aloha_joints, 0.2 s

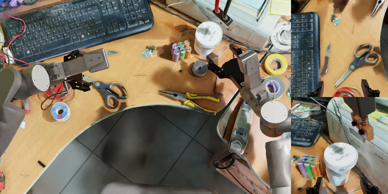R joints 8 17 -11 -86 7 19 23, 566 -133 94, 79 49 -38, 53 -85 0, 70. L joints -27 55 25 -107 7 42 -69, 468 244 170, 38 -35 -86, -90 -34 -26, 70. Camera 115 57 1264, 26 2 -97, 7 -100 0
[-0.463, 0.956, 0.429, -1.870, 0.124, 0.740, -1.198, 1.00, 0.132, 0.305, -0.200, -1.510, 0.120, 0.336, 0.405, 1.00]

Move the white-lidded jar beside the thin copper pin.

[-0.565, 0.973, 0.540, -1.851, 0.108, 0.728, -1.216, 1.00, 0.132, 0.305, -0.200, -1.510, 0.120, 0.336, 0.405, 1.00]
